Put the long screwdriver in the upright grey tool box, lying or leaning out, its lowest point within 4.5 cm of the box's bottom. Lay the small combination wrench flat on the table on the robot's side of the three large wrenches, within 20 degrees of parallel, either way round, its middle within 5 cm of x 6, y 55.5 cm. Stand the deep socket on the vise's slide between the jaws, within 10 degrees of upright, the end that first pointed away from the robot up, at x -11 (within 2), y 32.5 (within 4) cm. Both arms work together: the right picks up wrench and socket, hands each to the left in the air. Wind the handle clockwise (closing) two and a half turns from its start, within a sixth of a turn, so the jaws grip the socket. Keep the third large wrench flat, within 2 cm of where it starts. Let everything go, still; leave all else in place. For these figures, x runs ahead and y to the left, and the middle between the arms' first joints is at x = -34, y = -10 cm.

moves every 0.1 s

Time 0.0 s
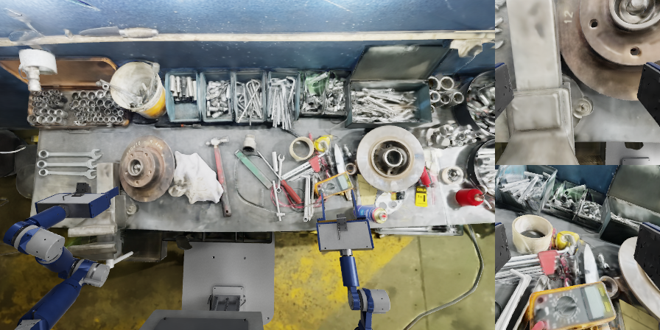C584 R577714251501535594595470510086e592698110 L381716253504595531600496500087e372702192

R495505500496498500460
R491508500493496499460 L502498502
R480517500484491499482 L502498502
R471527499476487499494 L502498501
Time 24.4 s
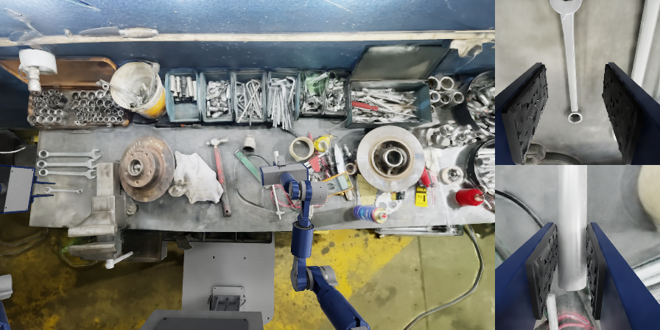C584 R530748279495593535599501512018e546701185 L313746254513599502512496599037e320671184

R466460486507488506490 L529444498508520492500
R456468481509483508490 L536448496508522491500
R450475479510480509490 L541452496508523491500
R449477477509480510490 L548459496508523491500
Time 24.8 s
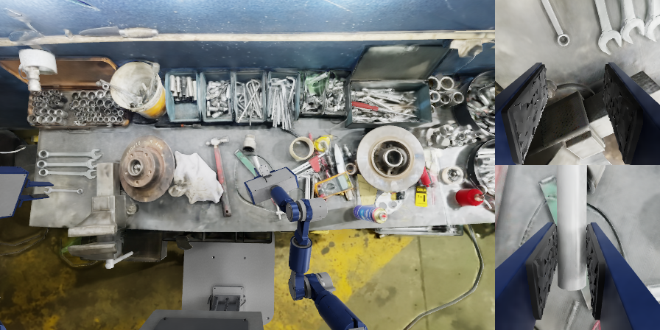C584 R510734271473586543592509539018e545704178 L330724253528596507543481588037e317667179

R449477477509481510490 L554465497508523490500
R448478477510481509490 L558473496508522490500
R448478477510480509490 L561480496508522491500
R448480477510480510490 L563484496508522491500
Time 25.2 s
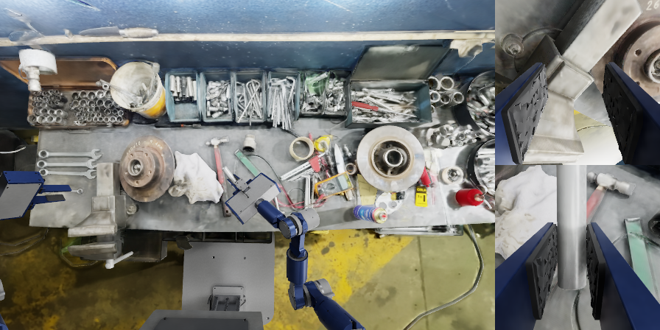C584 R486724262448573543573513567018e545706171 L355713250544590506566464566037e319670181

R447482476510480510490 L564485496508521491500
R446484475510480510490 L564485496508521491500
R446485476510480510490 L563484496508522491500
R447486476510480509490 L563484497508522491500
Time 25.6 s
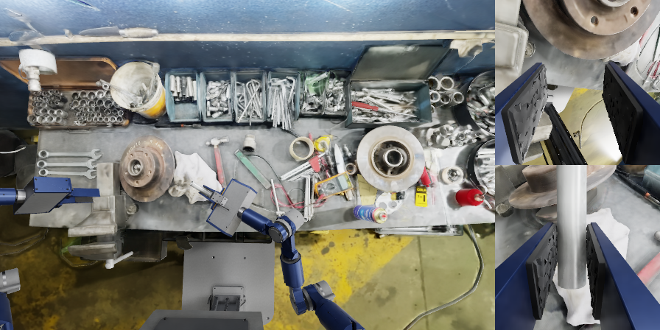C584 R462717252426557534547509588018e546707169 L383707248557582499577448536037e325675188

R446487475509481509490 L564484497508522491500
R451489478508483509490 L564484496508522491500
R458491481508484508490 L564484496508521491500
R472494487505490505490 L559485497507520491500
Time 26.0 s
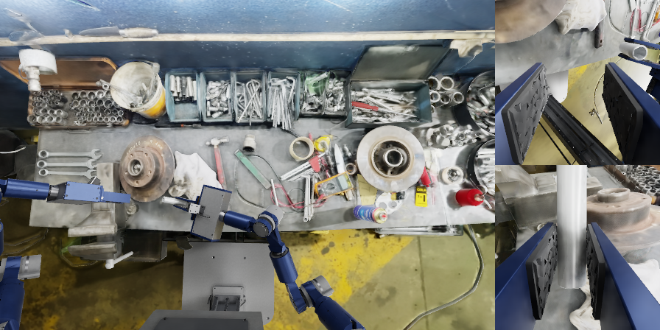C584 R443714243413545520523501597018e545706171 L410700245565575487576435504037e336679199

R483496493502495503490 L553486497506518492500
R492498497501497501490 L536490498504512495500
R498499499 L522494499503507497500
L510498500502503499500
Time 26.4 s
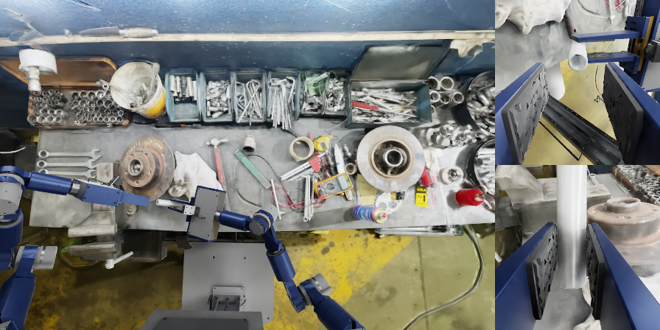C584 R440713242412543518520500598018e544706172 L425697244568571481570429488037e345680206

hold
hold
hold
L505505500500500500494
L511510500500500500494
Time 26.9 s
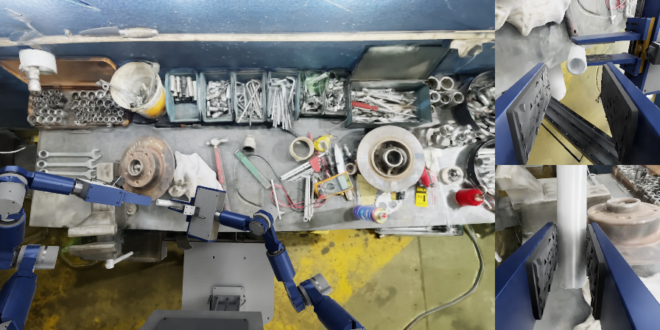C584 R440713242412543518520500598018e544706172 L426698245568571481570430487033e346680206

L517515498
L520519497
L516516497
L512512497
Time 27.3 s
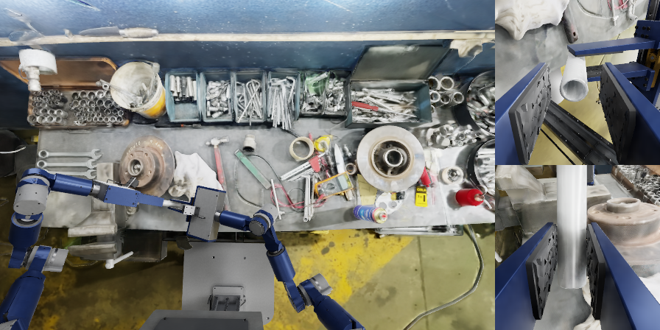C584 R440713242412543518520500598018e544706172 L433705244568571481570430487033e350684205

L506506498500500499467
L501502499500500499467
L500500500500500500483
L501500500500500500483
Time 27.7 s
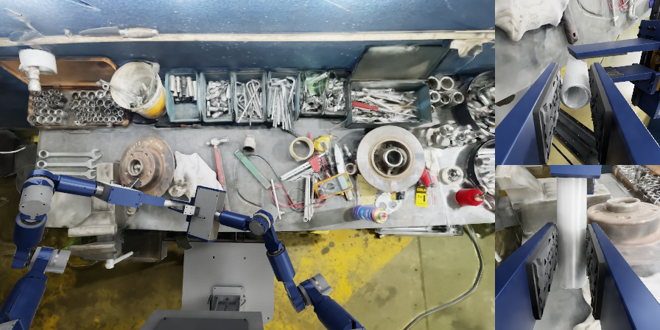C584 R440713242412543518520500598018e544706172 L434706244568571481570430487018e350685205

L501500500500500500483
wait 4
R500500500500500500525
R500500500500500500525
R500499500500500500511
hold
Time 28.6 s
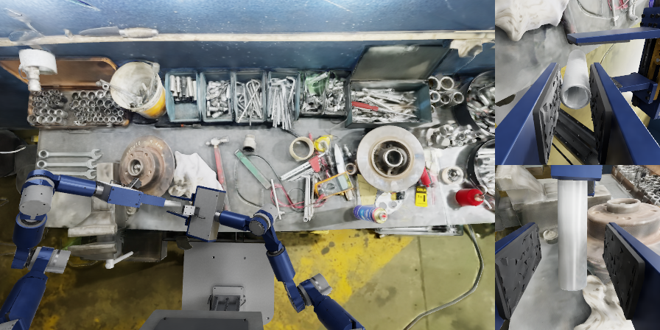C584 R440713242412543518520500598042e545706172 L434706244568571481570430487018e350685205

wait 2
R507497499 L495495502
R514494498 L490490503
R529487495 L477483499500499503490
R542481493 L465477495500498507490
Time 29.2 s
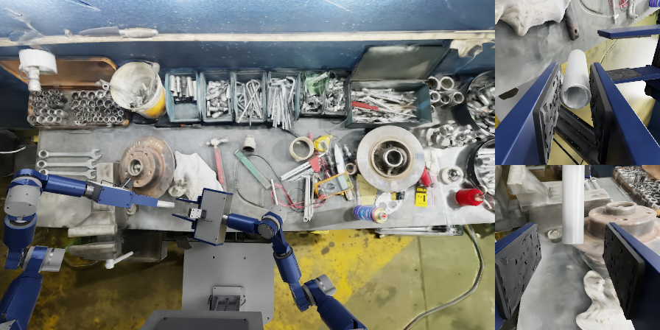C584 R448707239411543517519500598042e549707171 L428701243566573481572431488018e346682205

R546479492 L458483482501495514490
R546480492 L453491470501493521490
R532486495 L450494465501493523490
R519492497 L449494464501493524490
